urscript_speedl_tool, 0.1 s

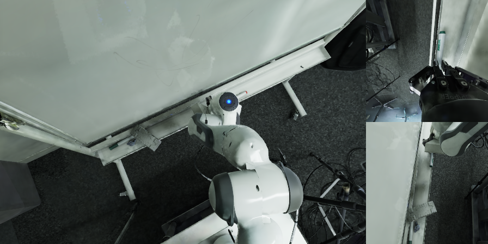R 127 1266 318, -7 99 14, -46 -16 87, 17. Camera 1307, -1 98 21, 100 1 0

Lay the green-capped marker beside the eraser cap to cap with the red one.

speedl(in_tool([-0.007, 0.004, 0.015, 0.00, 0.00, 0.00]), a=5)
rq_move(254)
